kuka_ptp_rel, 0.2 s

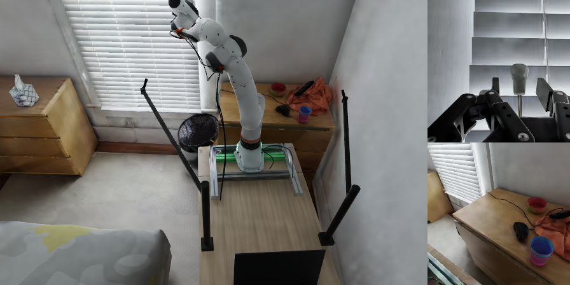R joints 72 22 -49 -76 -25 136 51, 713 374 576, 83 -10 -54, 11 99 -1, 49. Camera -1206 252 1310, 71 -2 -71, -3 -100 0

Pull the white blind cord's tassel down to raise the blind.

PTP_REL {A1 -0.91, A2 0.76, A3 0.36, A4 0.64, A5 0.70, A6 0.23, A7 -0.47}
